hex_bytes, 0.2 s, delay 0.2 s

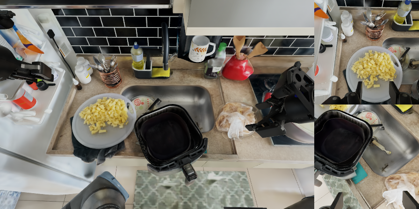R 288 442 232, -36 89 27, 60 0 80, 87. L -322 333 301, 4 88 47, 100 -3 -3, 45. Camera 756, -1 84 53, 100 1 0

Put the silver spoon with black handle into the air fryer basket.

80080080080080080000087F7879128AA7D77EB7C5
